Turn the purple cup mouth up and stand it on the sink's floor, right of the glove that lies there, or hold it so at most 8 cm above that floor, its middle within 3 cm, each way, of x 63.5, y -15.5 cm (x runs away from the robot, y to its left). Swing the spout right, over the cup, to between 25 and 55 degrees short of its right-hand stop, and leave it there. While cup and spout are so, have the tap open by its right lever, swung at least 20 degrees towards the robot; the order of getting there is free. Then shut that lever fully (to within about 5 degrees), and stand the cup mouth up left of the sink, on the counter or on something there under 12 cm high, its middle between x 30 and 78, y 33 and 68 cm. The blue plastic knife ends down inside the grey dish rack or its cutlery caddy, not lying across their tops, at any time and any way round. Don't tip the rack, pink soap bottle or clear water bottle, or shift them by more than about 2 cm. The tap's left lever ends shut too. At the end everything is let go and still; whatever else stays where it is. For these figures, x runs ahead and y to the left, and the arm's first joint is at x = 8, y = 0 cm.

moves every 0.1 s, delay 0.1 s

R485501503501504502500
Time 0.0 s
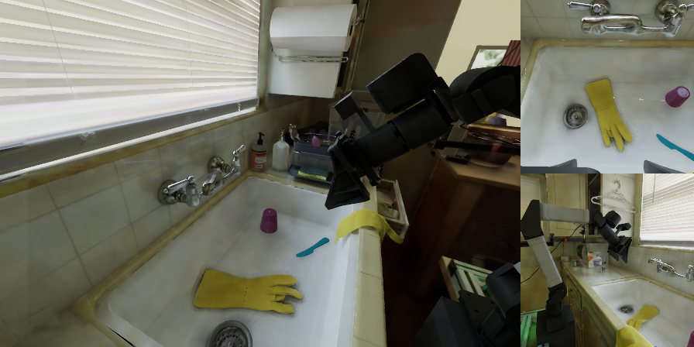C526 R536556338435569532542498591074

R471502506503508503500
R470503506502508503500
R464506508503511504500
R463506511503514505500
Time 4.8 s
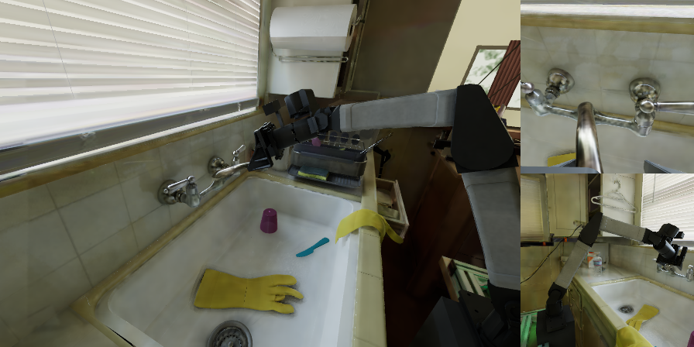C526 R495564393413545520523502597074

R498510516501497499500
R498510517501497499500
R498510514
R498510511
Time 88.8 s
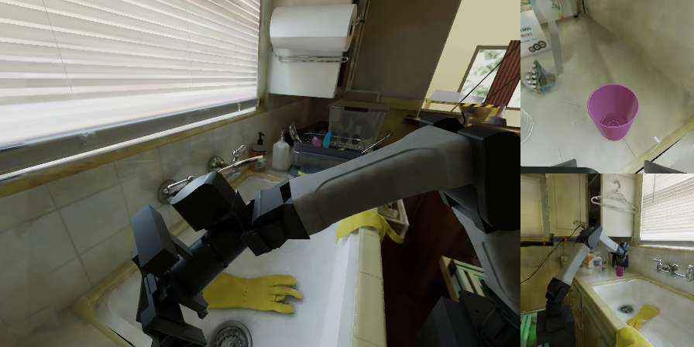C526 R462585289427547450444502583075

R499495500
R499502499
R499504499
R499504499
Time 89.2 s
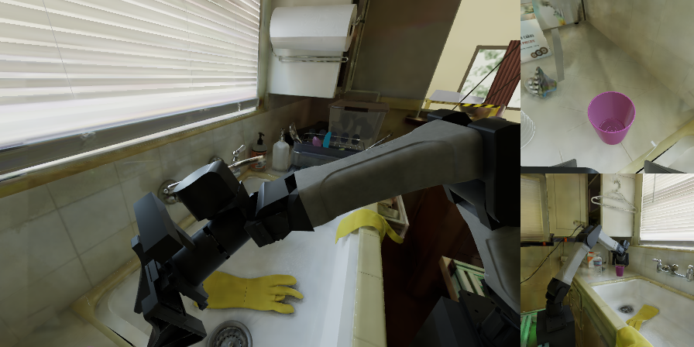C526 R462583289427546450444501583075

R499504499
R499504499
R499504500
R499504500
R499504500
R499504500
R499504500
R499504500
R499504500
R500504501
R500504501
R500504500
R500504500
R500504500
R500503501
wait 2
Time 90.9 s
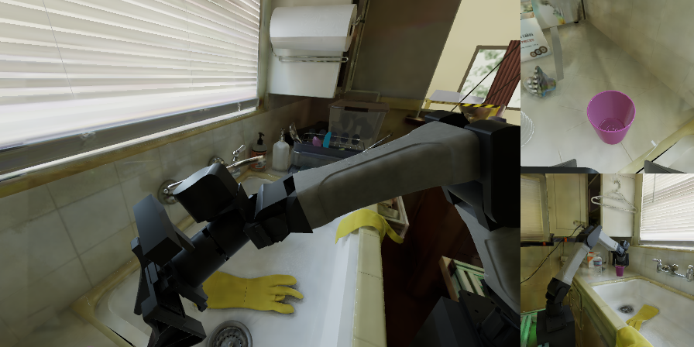C526 R462584289427547450444501583075

done
